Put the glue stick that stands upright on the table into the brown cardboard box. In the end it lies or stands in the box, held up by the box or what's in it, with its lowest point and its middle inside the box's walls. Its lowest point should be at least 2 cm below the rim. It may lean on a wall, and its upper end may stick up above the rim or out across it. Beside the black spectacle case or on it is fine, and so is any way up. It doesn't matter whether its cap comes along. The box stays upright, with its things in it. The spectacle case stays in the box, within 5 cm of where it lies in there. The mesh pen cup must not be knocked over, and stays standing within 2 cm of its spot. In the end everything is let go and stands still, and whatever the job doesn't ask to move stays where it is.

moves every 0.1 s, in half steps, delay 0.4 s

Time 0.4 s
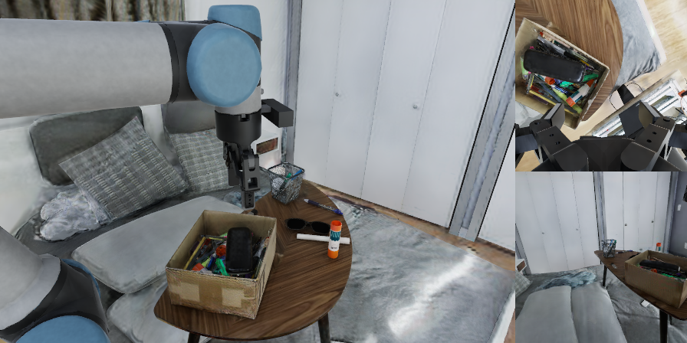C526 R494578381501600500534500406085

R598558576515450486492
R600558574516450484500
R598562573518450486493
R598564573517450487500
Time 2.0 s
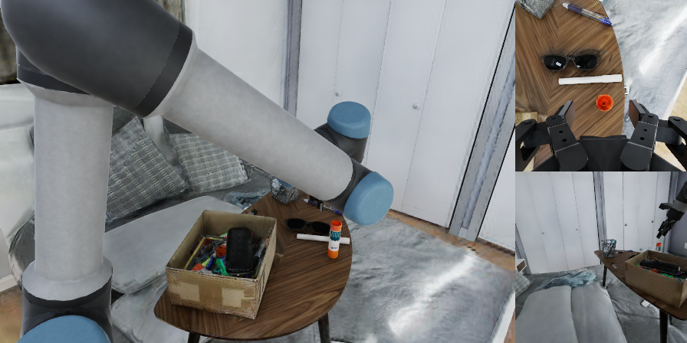C526 R549611424510591541597500478063

hold
R502512504
R504522508
R508546513
R508562516
R505568513
R500560510
R498542506499498502487
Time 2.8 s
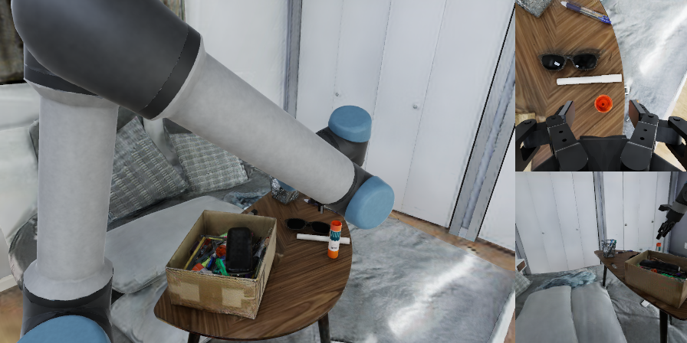C526 R549614424510591541597500477063

R497530505499498502487
R496512502499498502460
R496502502500500500460
R496498502500500500460
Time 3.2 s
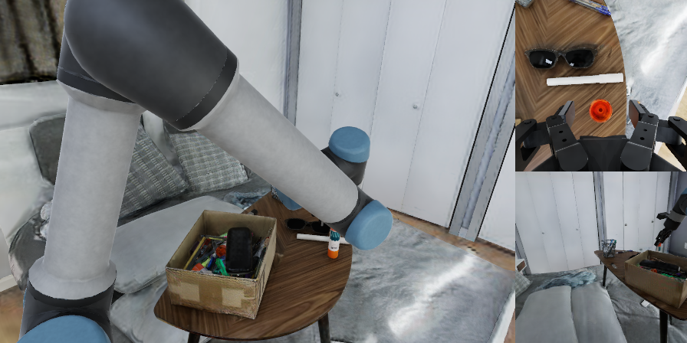C526 R551625426510591541597500477062

R498498503500500500466
R498498503500500500476
R498498503500500500476
R499498502500500500476
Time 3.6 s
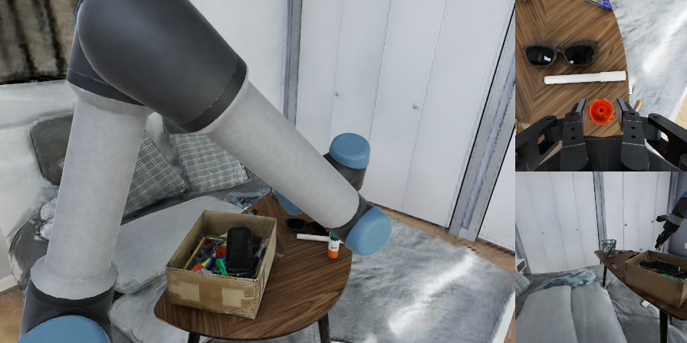C526 R551627426509591541597501478029

hold
hold
R500484500
R500468500
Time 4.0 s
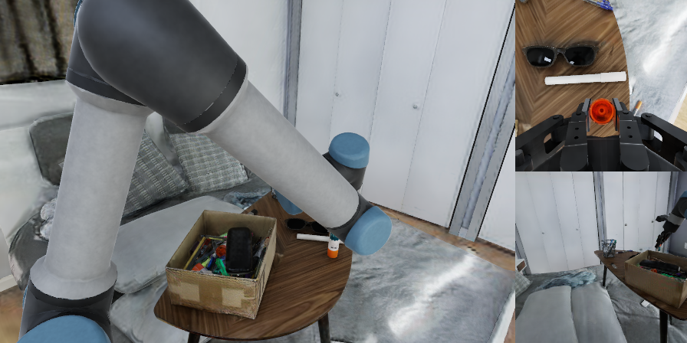C526 R550627427509591541597501478024

R493430500497500500490
R488404499494500501490
R460386498482498502490
R436386496472498505490
R400404495461496506490
R384422493457496506490
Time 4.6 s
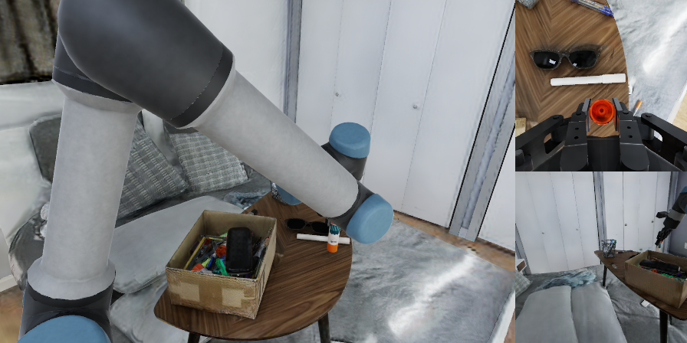C526 R549620426508591540597501478024

R367450493451496507490
R364460494447496509490
R361478494446496510490
R360486493444494509490
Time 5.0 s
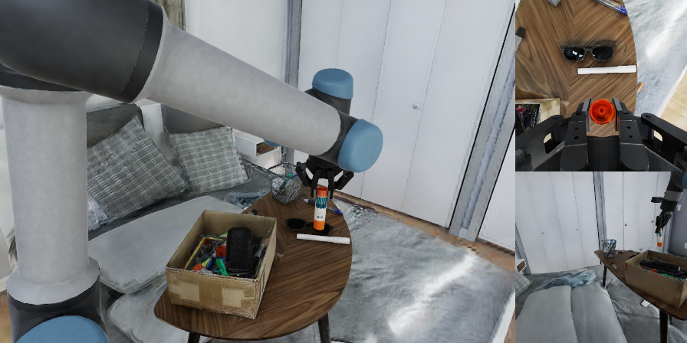C526 R536601426504597522598500479024

R360504493447496509490
R360512493447496509490
R367528493454498509490
R374536493458496507490
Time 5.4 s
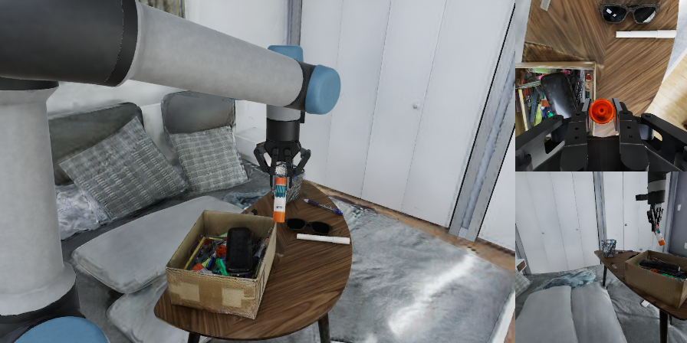C526 R511595424499599488598499482024

R400546495469498505490
R422548498478498504490
R454542499486500502490
R471536499490500503490
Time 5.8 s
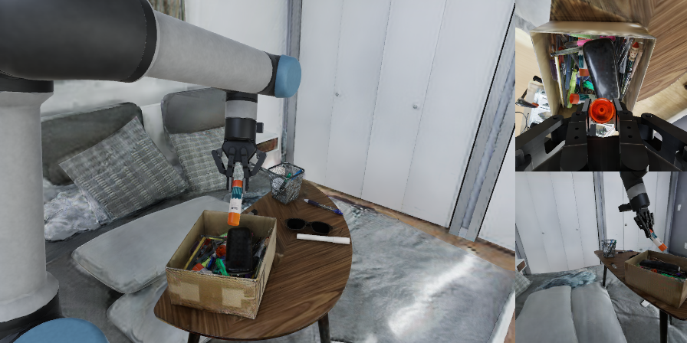C526 R485597423494590458599500485024

R490520497
R496510499
hold
hold
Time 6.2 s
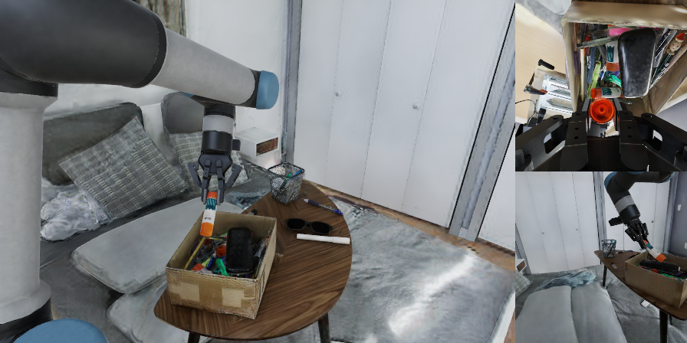C526 R472605422493584446599500486024

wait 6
R498512499
R498522496
R496542495
R496556495
R497562498
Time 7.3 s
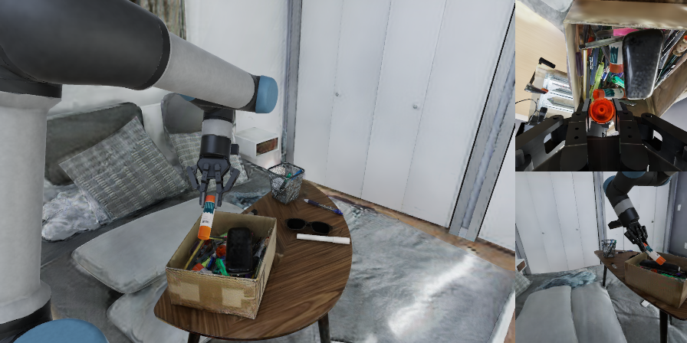C526 R471607422492583445599500486024

R497558498
R498546499
R498540499
R500526500
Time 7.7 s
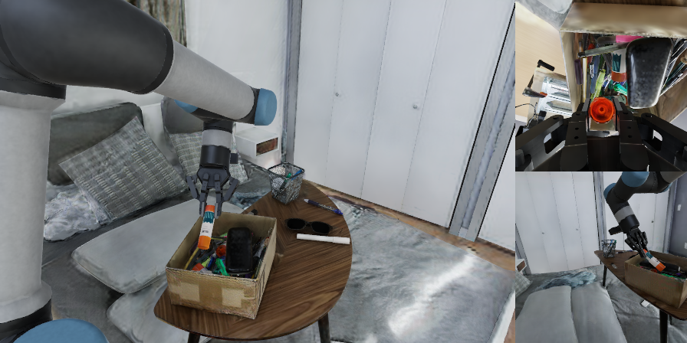C526 R471614421492583445599500486024

R498518499
R500508500
R500504500
R500504497
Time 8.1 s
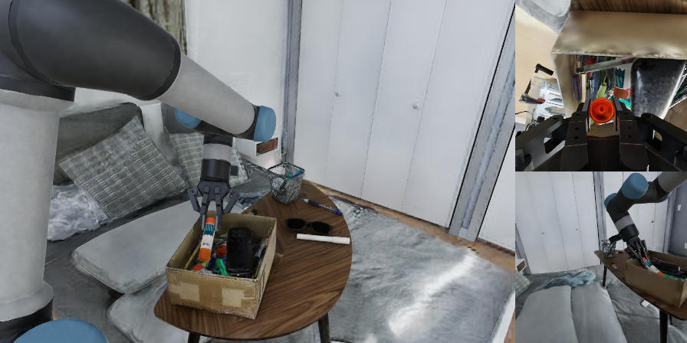C526 R471622421492583445599500486024

hold
R500500497498498499516
R500498500498498499516
R500498500500500500516
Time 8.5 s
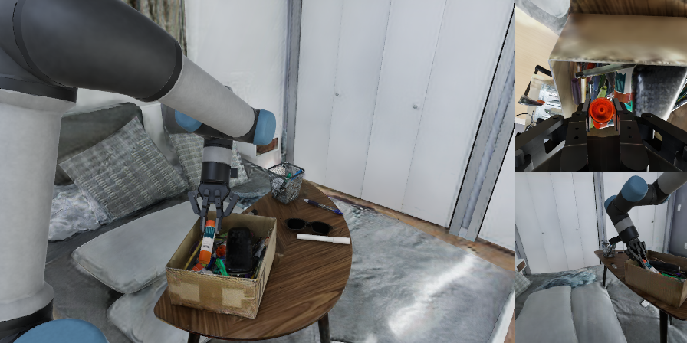C526 R471624421492583445599500486024

R500498500500500500511
R500482500500500500540
R502464501500500500540
R504428508500500500540
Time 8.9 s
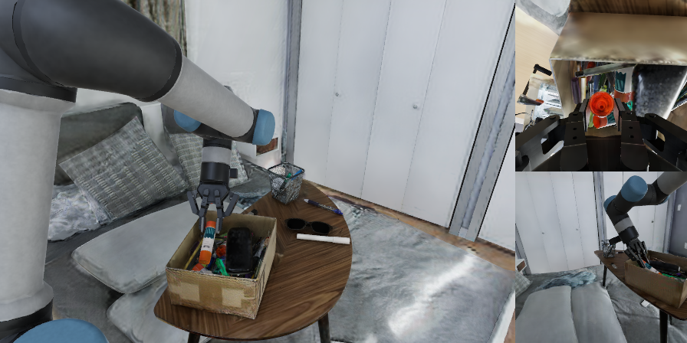C526 R470624421493583444599500487034

R504400515501500498531
R505392523501500498519
R506402526503500500506
R505432523
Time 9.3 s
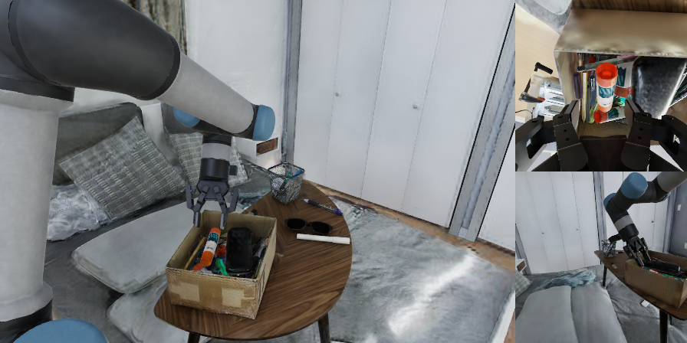C526 R470620421492582444599500487060

R503452517
R501478508
R502488504
hold
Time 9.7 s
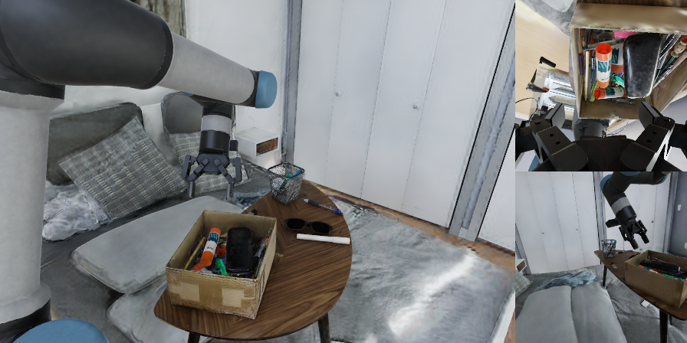C526 R471603425492582444599500487085

hold
hold
hold
hold
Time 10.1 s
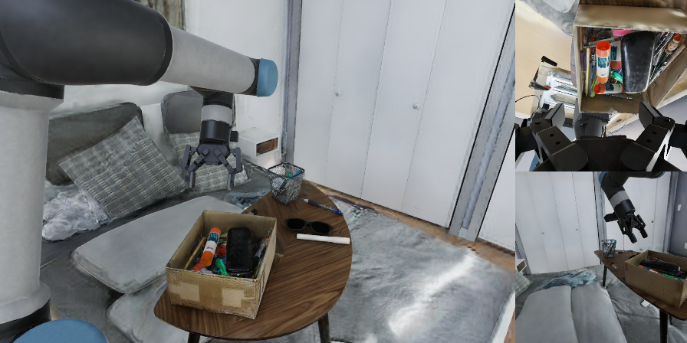C526 R471599426492583444599500487085

hold
hold
hold
hold
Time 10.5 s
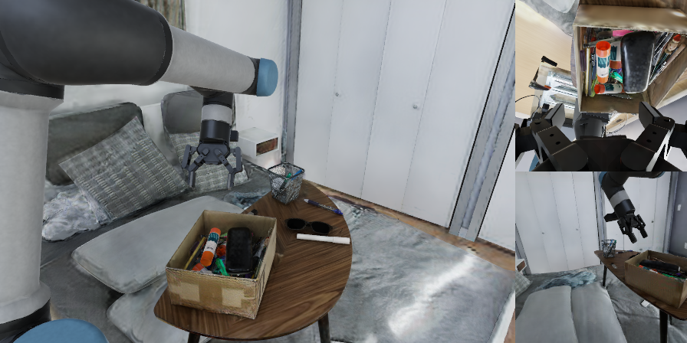C526 R471599427492583444599500487085

hold
hold
hold
hold
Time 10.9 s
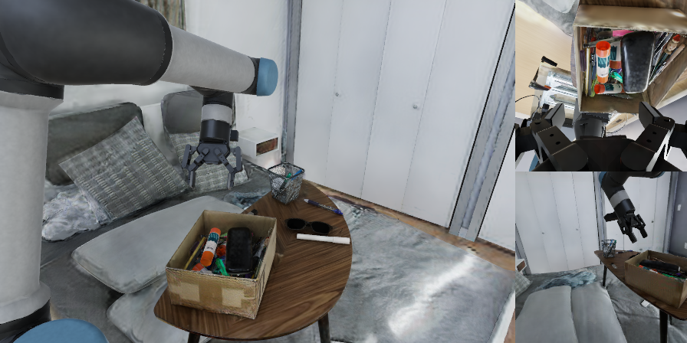C526 R471598427492583444599500487085

hold
hold
hold
hold
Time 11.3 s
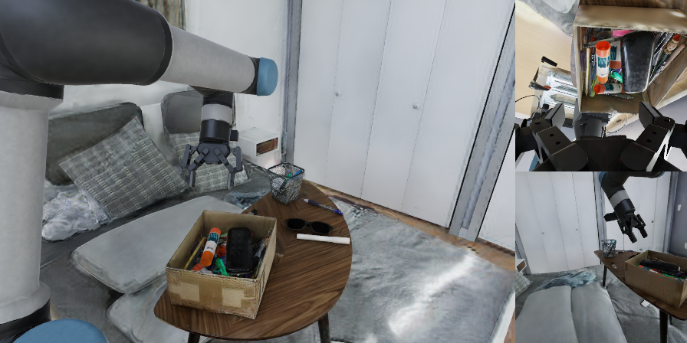C526 R471598427492583444599500487085

done
